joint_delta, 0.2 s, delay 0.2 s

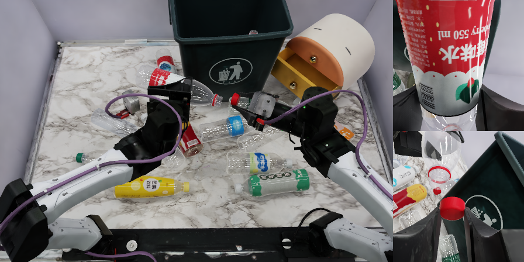R joints 26 60 45 9 -35 -41, 288 -72 300, 46 88 -7, 73 -33 60, 29. L joints -50 72 51 8 -45 -97, 333 60 291, 98 -6 -16, 16 -7 98, 53. Camera -168 36 974, 48 0 -87, -1 -100 0

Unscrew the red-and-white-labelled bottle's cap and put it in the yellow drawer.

R423589675247693797484 L500500500500500500485
